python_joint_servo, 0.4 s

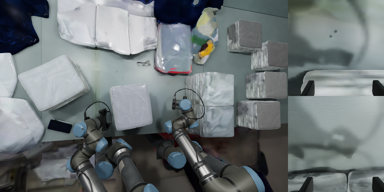R joints -74 -92 -135 -56 64 -64, 380 -403 60, -6 -46 -88, 99 -13 0, 88. L joints -45 -74 -147 -67 67 -50, 304 219 61, 7 -46 -89, 99 15 0, 88. Camera 453 196 1081, 1 -23 -97, -1 -97 23
right.servo_j([-1.290, -1.602, -2.361, -0.986, 1.109, -1.110])
right.gripper.move(0.088)
left.servo_j([-0.791, -1.297, -2.574, -1.170, 1.174, -0.879])
left.gripper.move(0.088)

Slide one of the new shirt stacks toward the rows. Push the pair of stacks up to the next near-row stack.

right.servo_j([-1.379, -1.629, -2.348, -0.928, 1.088, -1.207])
left.servo_j([-0.898, -1.271, -2.609, -1.103, 1.129, -1.029])
